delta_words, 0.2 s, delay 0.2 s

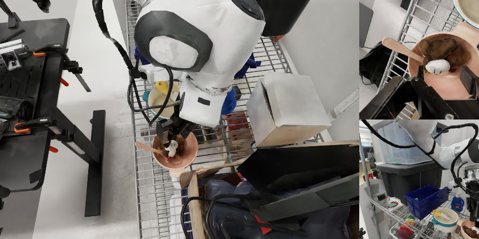R -12 526 213, -30 94 -19, 77 35 53, 54. Camera 611, 0 89 45, 100 0 0

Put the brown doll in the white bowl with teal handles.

R left 9 down 20 near 3 tipright 1 open 1
